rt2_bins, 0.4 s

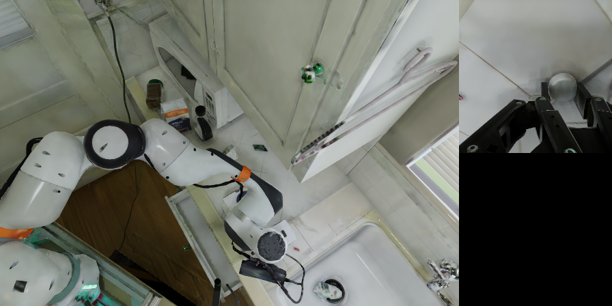R 397 -448 14, 18 5 -98, -26 97 0, 29. Camera 182 -440 1084, 39 23 -89, 50 -87 0

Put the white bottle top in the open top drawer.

0 118 127 148 124 133 124 255
